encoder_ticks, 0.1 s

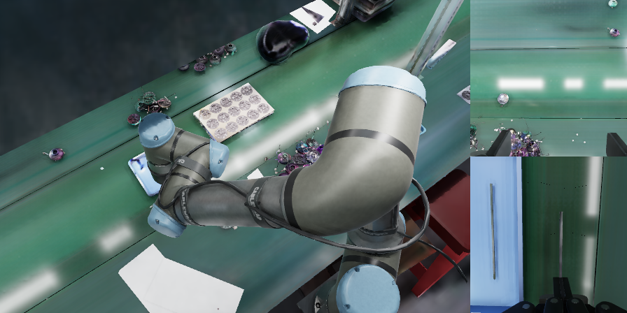R joints -56 -107 -115 -46 91 123, 504 -137 59, 0 0 -100, -100 -2 0, 2. L joints -46 -54 -109 -85 71 41, 380 376 443, 50 0 -87, -2 -100 -1, 88. Camera 35 -21 1023, 41 -29 -86, -57 -82 0
1413,828,736,1527,3082,3445,2,1522,1431,809,1081,2856,2512,88

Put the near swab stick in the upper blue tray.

1334,714,902,1472,3084,3373,0,1522,1431,809,1081,2856,2512,88
